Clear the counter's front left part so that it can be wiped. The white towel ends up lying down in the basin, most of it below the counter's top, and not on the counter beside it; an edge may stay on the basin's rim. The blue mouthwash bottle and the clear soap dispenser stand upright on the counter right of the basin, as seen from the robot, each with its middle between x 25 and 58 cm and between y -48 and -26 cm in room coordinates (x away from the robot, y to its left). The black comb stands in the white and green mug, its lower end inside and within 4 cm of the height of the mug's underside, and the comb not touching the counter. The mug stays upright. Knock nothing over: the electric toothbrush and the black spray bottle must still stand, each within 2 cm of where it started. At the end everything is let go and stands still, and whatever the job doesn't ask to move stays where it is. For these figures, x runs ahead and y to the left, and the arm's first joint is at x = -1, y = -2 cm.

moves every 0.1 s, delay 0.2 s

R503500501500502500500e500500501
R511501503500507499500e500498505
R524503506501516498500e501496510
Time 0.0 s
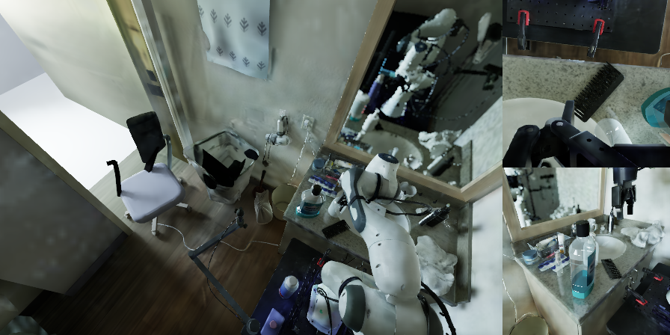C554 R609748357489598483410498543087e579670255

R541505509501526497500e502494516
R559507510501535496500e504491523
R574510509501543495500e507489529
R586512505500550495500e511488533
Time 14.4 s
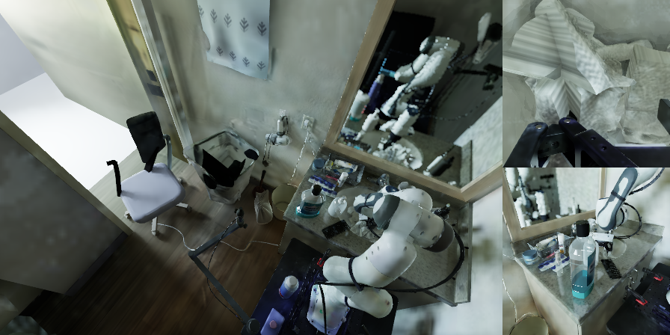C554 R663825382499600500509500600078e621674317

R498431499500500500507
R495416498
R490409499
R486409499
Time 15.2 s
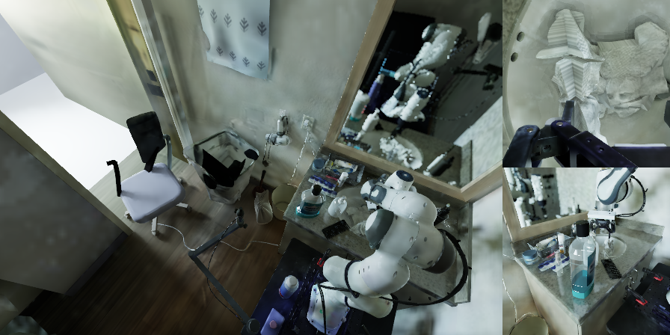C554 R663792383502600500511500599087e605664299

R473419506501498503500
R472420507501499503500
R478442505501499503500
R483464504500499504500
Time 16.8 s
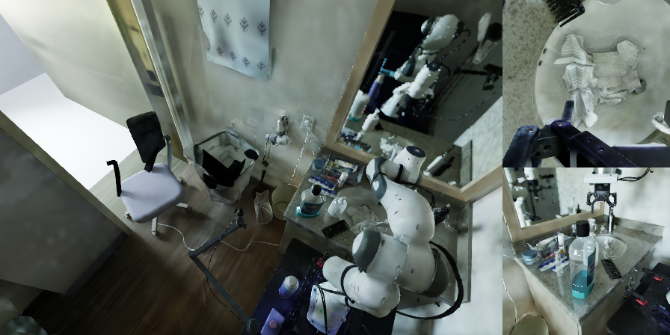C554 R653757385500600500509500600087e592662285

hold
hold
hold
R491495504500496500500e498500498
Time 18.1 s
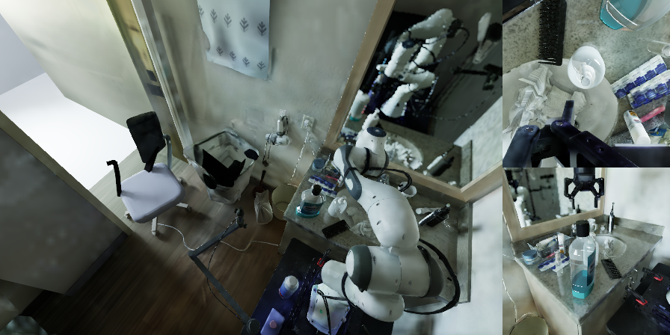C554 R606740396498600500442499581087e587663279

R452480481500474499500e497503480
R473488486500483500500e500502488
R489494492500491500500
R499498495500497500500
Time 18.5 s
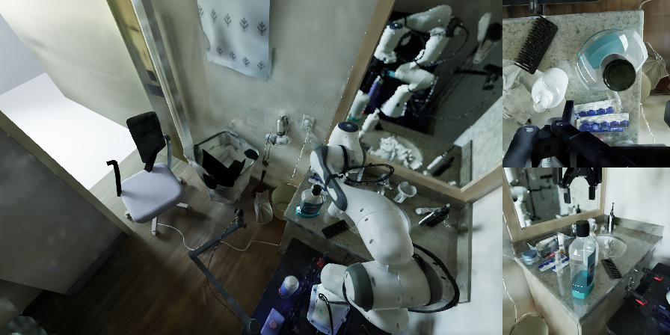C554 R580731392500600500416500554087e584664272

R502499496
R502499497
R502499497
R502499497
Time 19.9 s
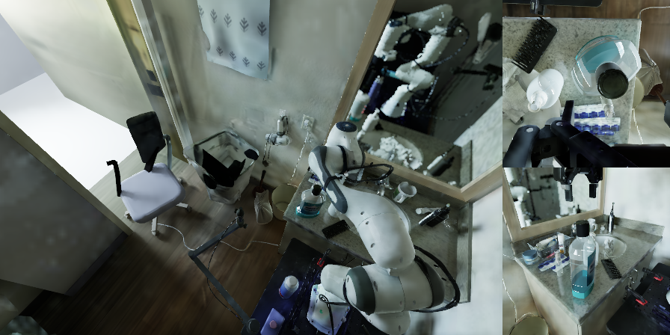C554 R579730390499600500413499550087e585664270

hold
hold
hold
hold
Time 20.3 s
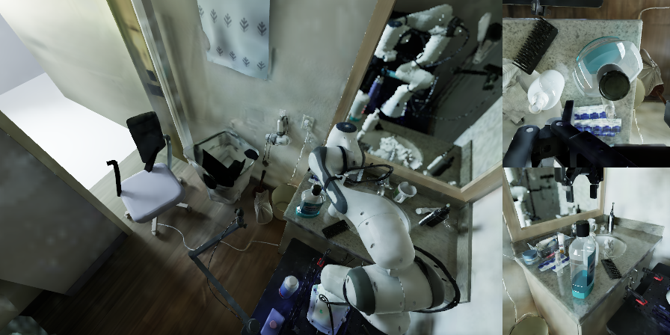C554 R579730390499600500413500550087e585664270

R500515502
R500530501
R499536502
R498543501
R496546502
R496535502
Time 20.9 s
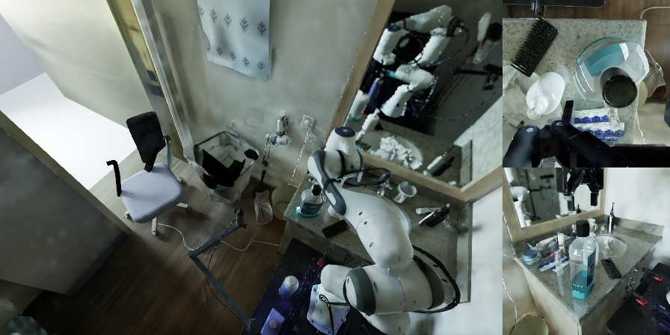C554 R579737390500600499414500550087e585664270

R495528503
R495522504
R495517505
R495514505
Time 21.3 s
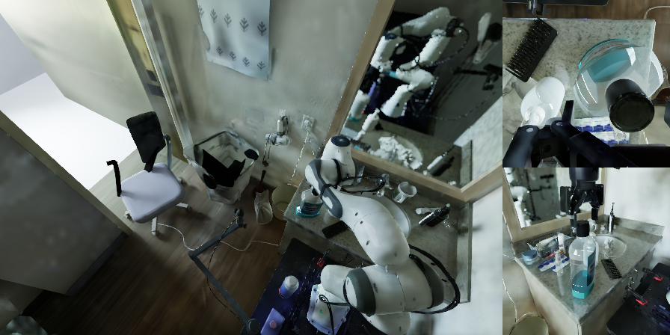C554 R580747389501600499413501550087e585664270

R494509505500500501460
R494505506500500501460
R494503506500500501460
R494503507501500501460
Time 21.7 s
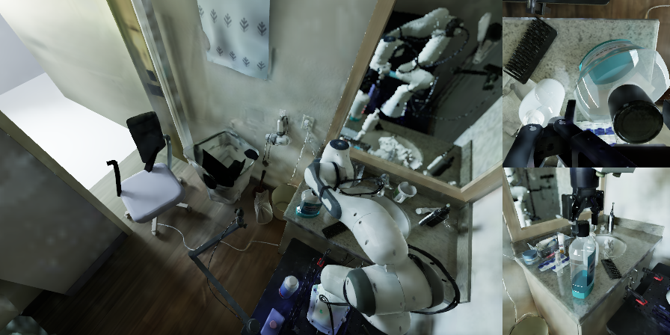C554 R580751388501600499413501550078e585664270

R494503507501500501460
R495503505500500501460
R496502503499501501460
R497502503499501501460
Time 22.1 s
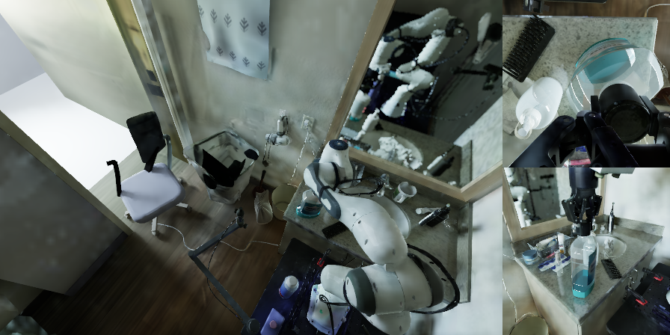C554 R579751389501600500413501549042e585664270

R498502502499501501460
R498502502499501501460
R499502501
hold
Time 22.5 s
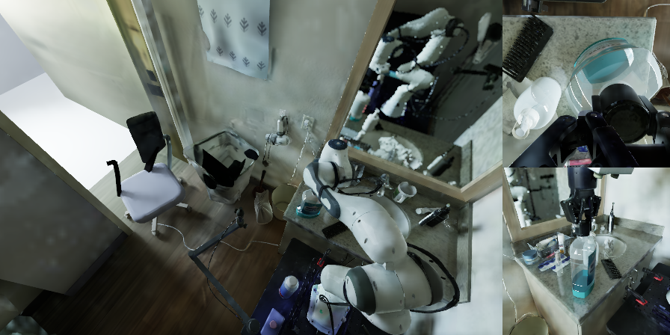C554 R579751390501600500413501550040e585664271

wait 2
R500495499
R500489499
R508477487
R516465475
R524465464
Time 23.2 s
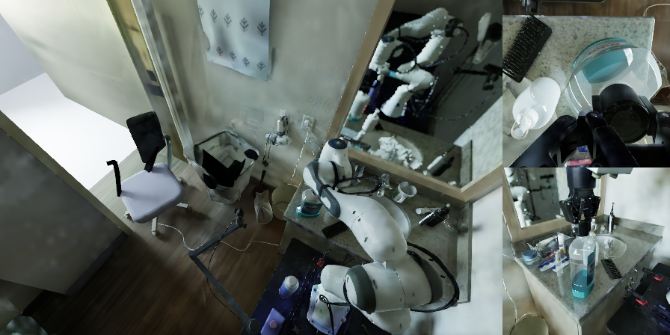C554 R579751390500600500413501550040e585664271

R530467456
R530473454503498500490
R532480451503497500490
R534483450503497500490
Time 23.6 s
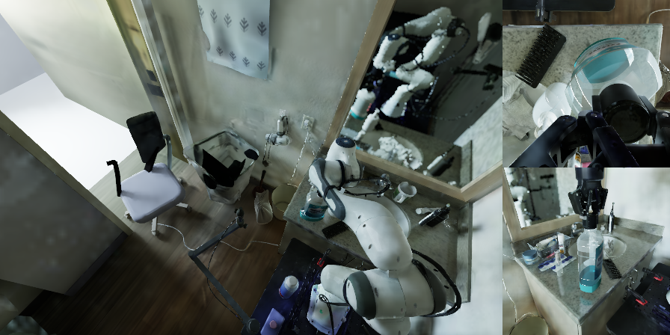C554 R584746384500600497415501552040e585665266

R534485453503497500490
R538484455503497499490
R541483457503497498490
R542483460503497498490
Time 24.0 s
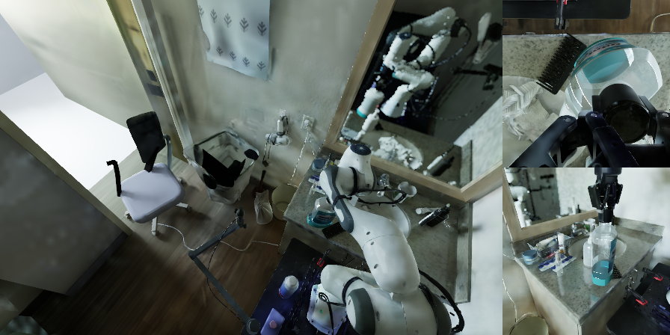C554 R592743373498600497415500552040e583669255

R546482465503497497490
R547482470502497497490
R546482475502496497490
R535485480501496498490
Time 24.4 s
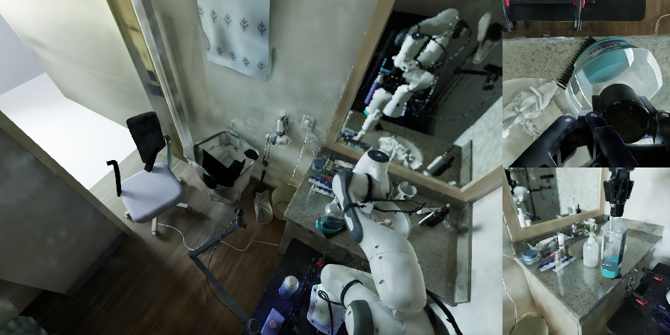C554 R603741365498600498415499553040e582672248

R531486483501496498490
R527485486501497498490
R526484487501497497490
R525483488501497497490
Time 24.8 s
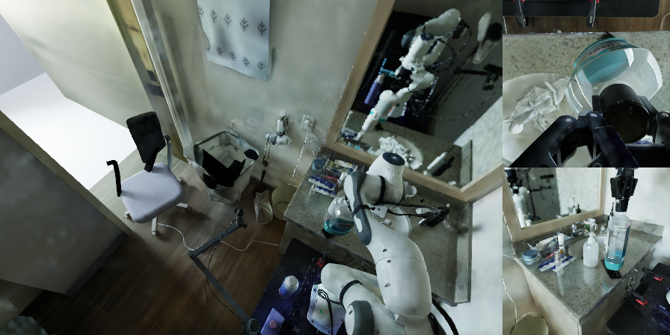C554 R613739362498600499415498552040e582673246

R522483489501496497490
R520483490501496498490
R518483490500496498490
R518483490500497498490
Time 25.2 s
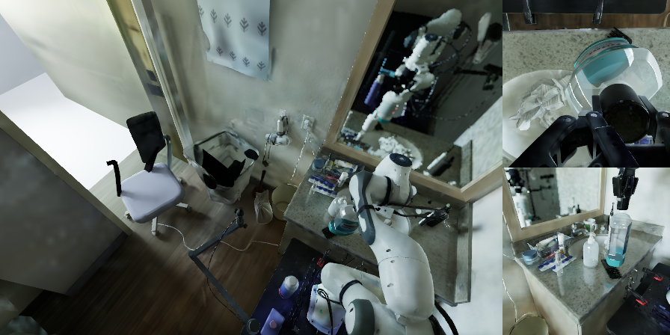C554 R618738360498600500415499552040e582673247

R518484490500497498490
R517484491500497498490
R514486492500497498490
R512486492500497498490
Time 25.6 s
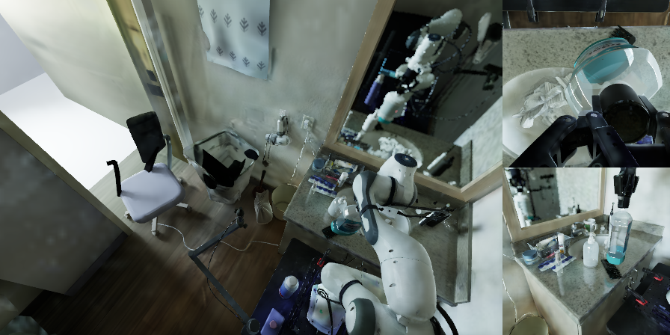C554 R621737360498600500415498552040e582673246

R510487493500496497490
R509487493499496497490
R509487493500497497490
R509487493500497498490
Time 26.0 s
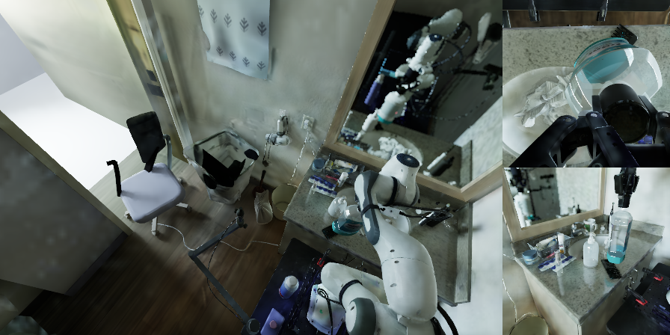C554 R622737360498600500415498552040e582673247

R507488494500497498490
R505491495
R502495496
R500499497
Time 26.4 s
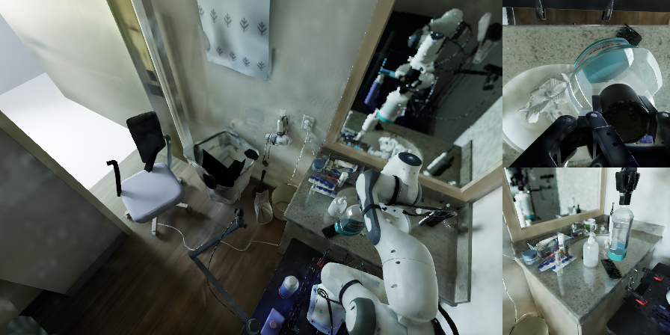C554 R624735359500600500414500550040e582673246

R499501498
R499502499
R499502499
R499503499
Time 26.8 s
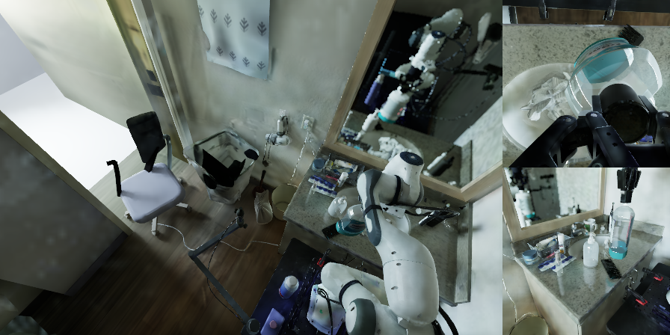C554 R624733358500600500413500550040e582673246

R499503499
R499503499
R499502500
hold
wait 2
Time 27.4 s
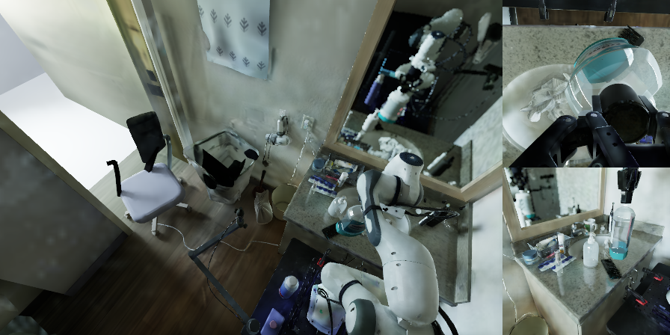C554 R624734358500600499413500550040e581673246

hold
R506499504e501497505
R521495510501500502490e502491517
R547491518502499503490e506482535
R581487526502499505490e514473557
R615487528502499505490e527467579
R646493523502500505490e543466595
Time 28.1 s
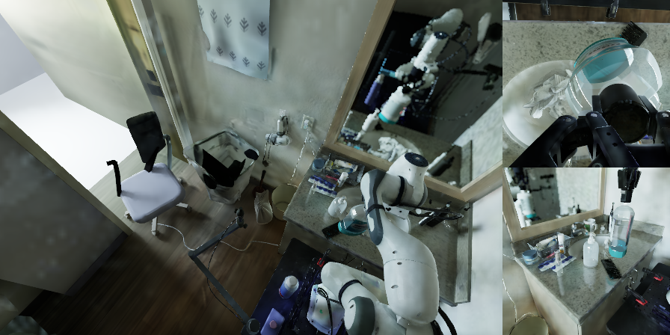C554 R630733358500600502413499549040e582672249

R614498519500500504490e540474579
R627506507499500503490e552480582
R639512492498500501490e563489580
R608509494e552494562
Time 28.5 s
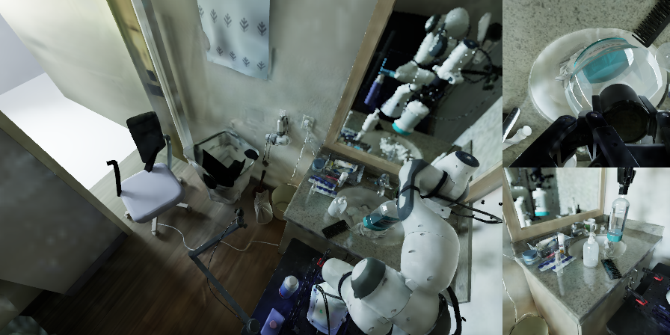C554 R665730360497600505413495549040e588665266

R622515475498501500490e562501560
R624521461498500499490e567507555
R627523449497500498490e571513550
R593519463e556512538
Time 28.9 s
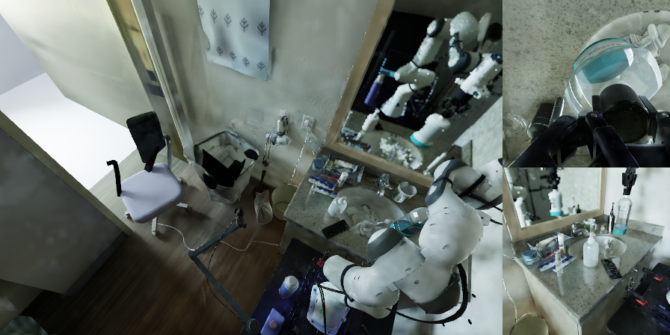C554 R700734352498600503413496550040e601663282

R576518469498500500490e551514531
R551512486499499500490e538512523
R534506498e527509517
R521503506
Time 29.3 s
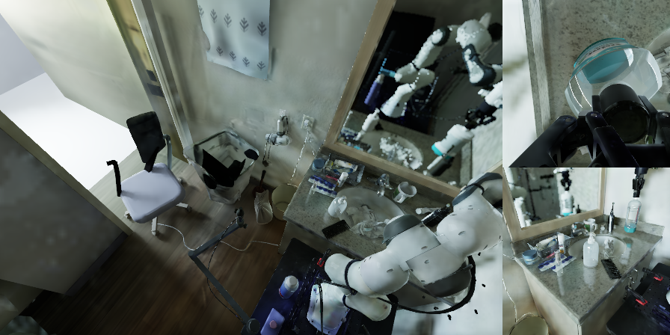C554 R727740335500600499414500551040e614665291

R512501510
R507500511
R506500510
R505501510
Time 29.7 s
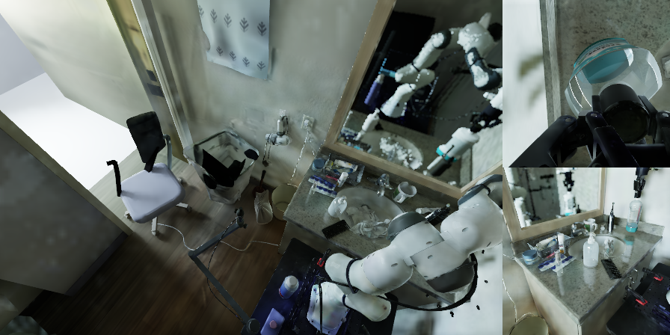C554 R733741333501600498414501550040e619666294

R504502508
R503502506
R502502503
hold
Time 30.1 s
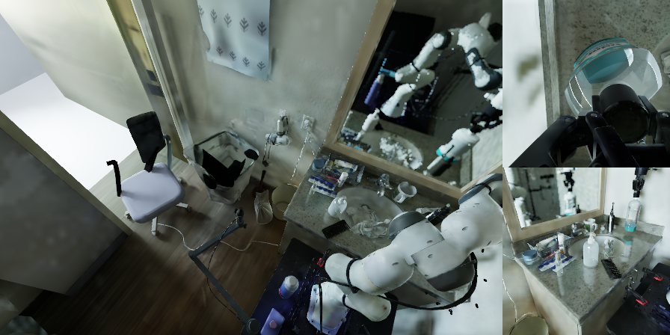C554 R734741335500600500413500550040e620667294

hold
R498498498
R497498499
R497499499
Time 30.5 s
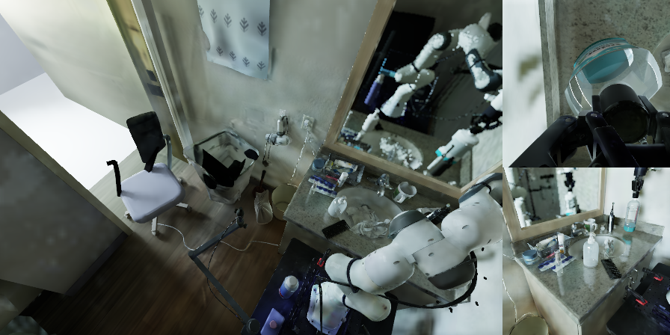C554 R735742336500600500413500550040e621667295

R497499499
R497499499
R498499499
R498499500
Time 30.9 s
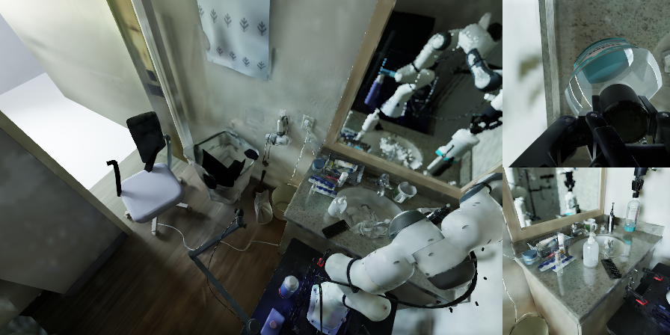C554 R735742335500600500413500550040e621667295

R498499500
hold
R498514500
R499529500
R499533500
R501532500
R502524501
R503516501
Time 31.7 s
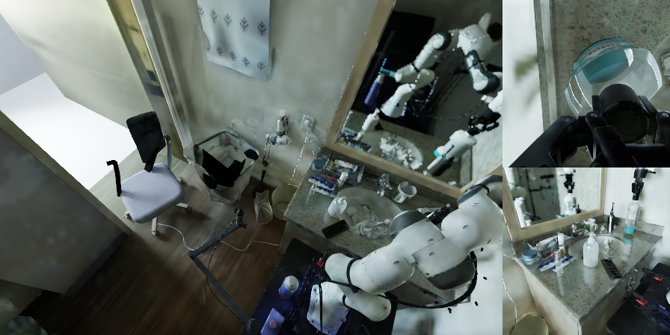C554 R733746335498600500413499550040e621667295

R504510502501500498529
R504508502501500498529
R504507502501500498529
R504507501500500498521
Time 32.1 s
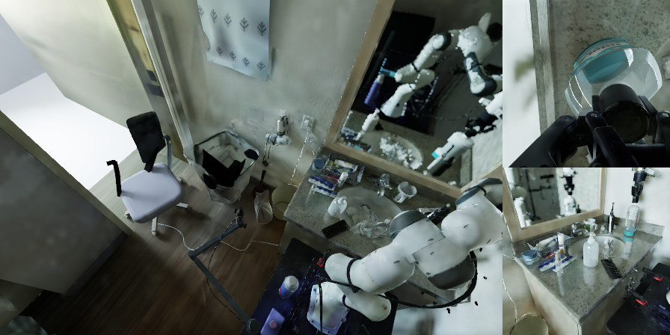C554 R733750335498600499413499550044e621667296

R503507501500500498512
R502508501
R501508500
R500506500
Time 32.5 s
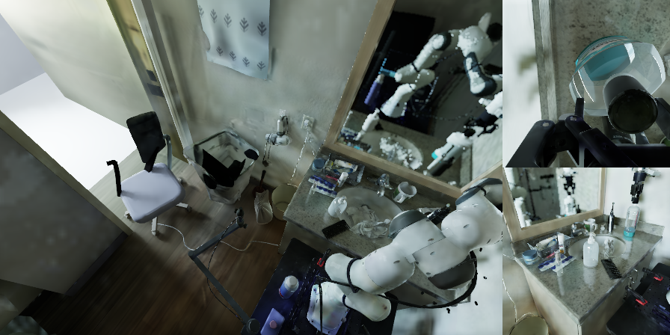C554 R734750335500600500413500550069e621667296

R500503499
hold
hold
hold
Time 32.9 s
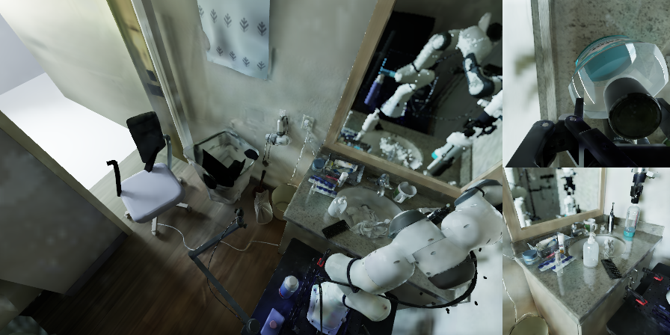C554 R734752335500600500413500550070e621667296

hold
R500484500500500500517
R500469500500500500517
R500455499500500500514
R498446498
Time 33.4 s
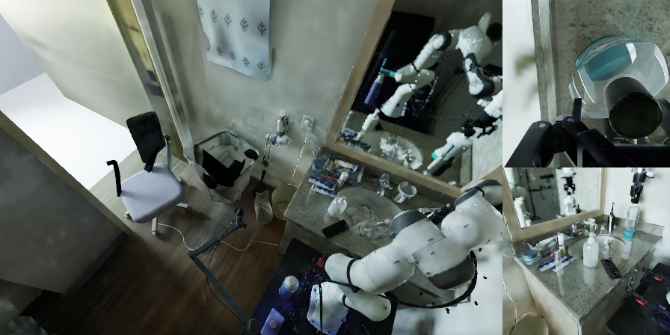C554 R734751335500600500413500550078e621667295

R497457498
R497473497
R497488497498500502500
R497496497498500503500
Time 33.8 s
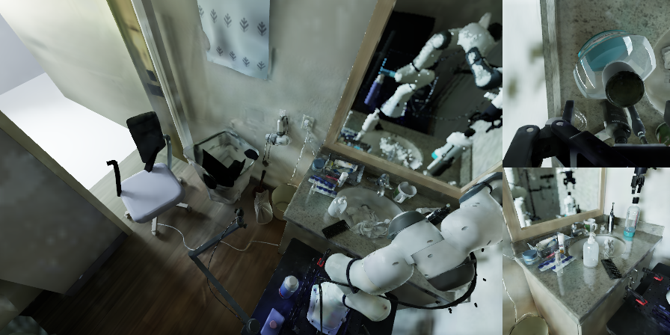C554 R735739336502600502413501550087e620667294

R498498497498500503500
R499498498498500502500
R501498498
R502498499
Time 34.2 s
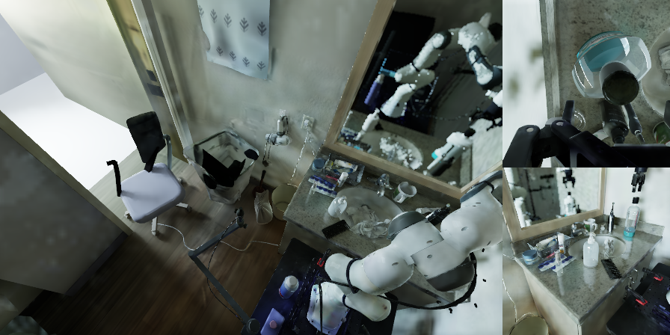C554 R734737336501600501413500550087e619667294

R502499499
R502500499
hold
hold
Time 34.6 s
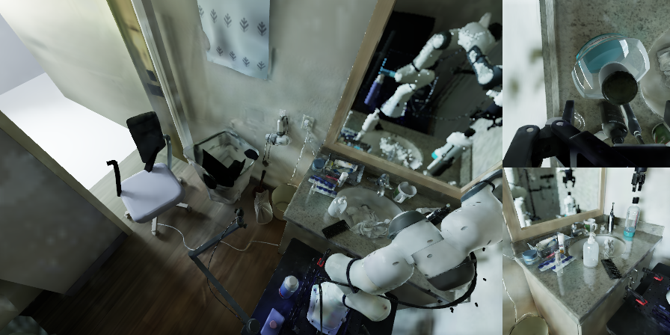C554 R734736335500600500413500550087e620667295

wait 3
R497500503e498499500
R489502515501502501500e495498500
R476504532501503501500e490497499
R459507553502505502500e483495499
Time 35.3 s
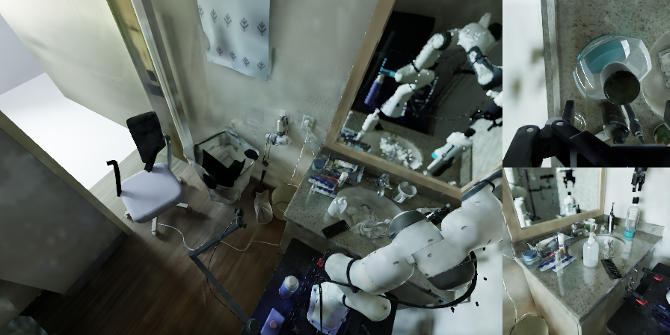C554 R734737336500600500413500550087e620667295

R440510571503506502500e475493496
R419513582503507502500e467490492
R402514585504508502500e461489486
R388514583504509501500e456488480
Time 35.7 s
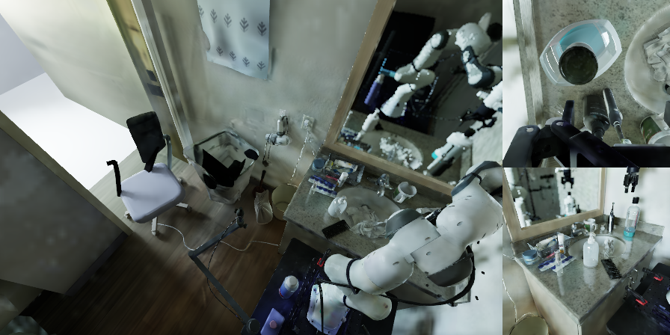C554 R725739351498600500415498552087e618667297

R415511553504508500500e464490480
R408512546503509500500e463491476
R399515541503510500500e462492472
R380520543502511499500e460493469
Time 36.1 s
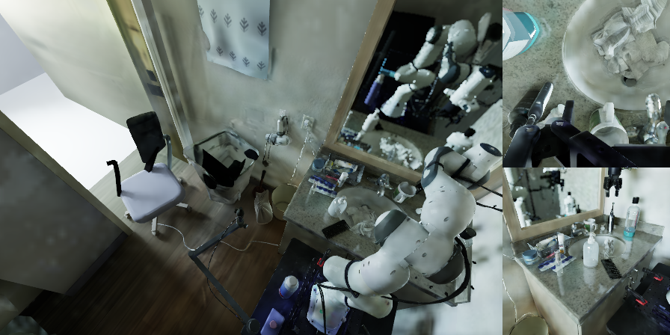C554 R697742376495600500418496557087e610665296

R405516530503508499500e467494472
R401517523502508499500e468496469
R402519512502510498500e469497466
R394522507502511498500e469498463
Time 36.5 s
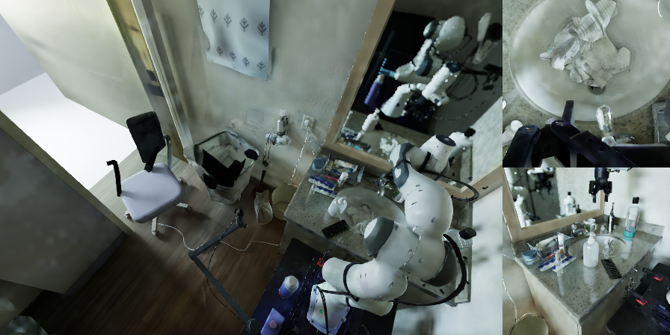C554 R667746389495600499422496562087e602663292

R392524502502511497500e470499461
R401523495502510497500e473501460
R419520488503510497500e477502463
R440517486503509497500e482502467
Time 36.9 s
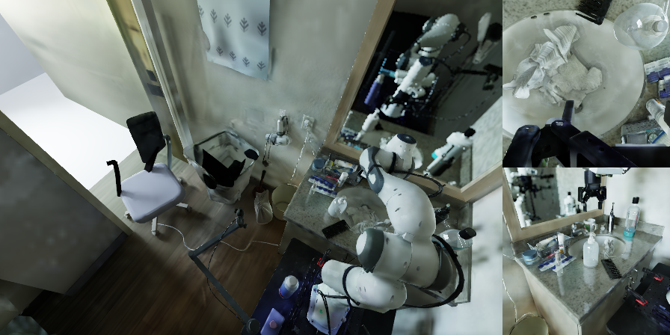C554 R638751394497600497427500568087e595662286

R461513487503507498500e487502473
R478509489503505499500e491502479
R489506493504504500500
R494504495504503501500
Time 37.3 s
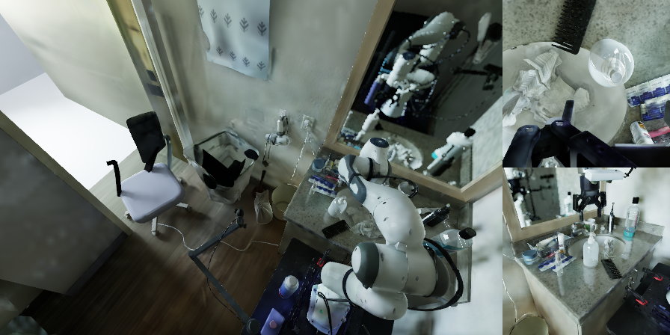C554 R620755392500600497431503572087e591663280

R495504496503503501500
R494504496503503501500
R494504496503503501500
R494503496503502501500
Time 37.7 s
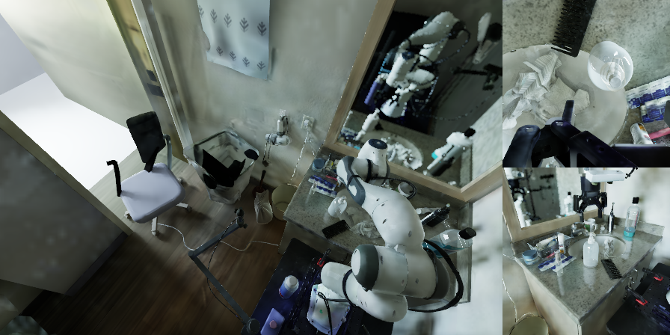C554 R620756391501600497431503573087e590663279

R495501497
R496500498
R498499499
hold
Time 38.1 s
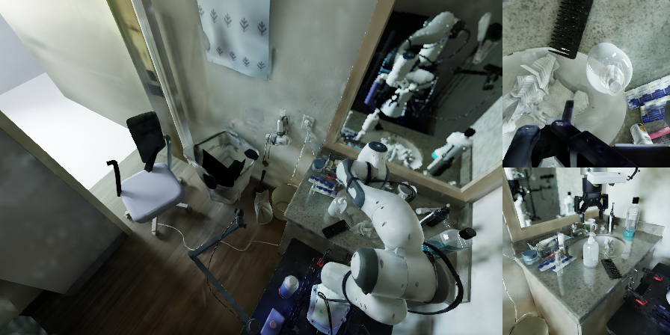C554 R619757390500600500433500574087e590663277

hold
R500501502
R500501502
R500501502
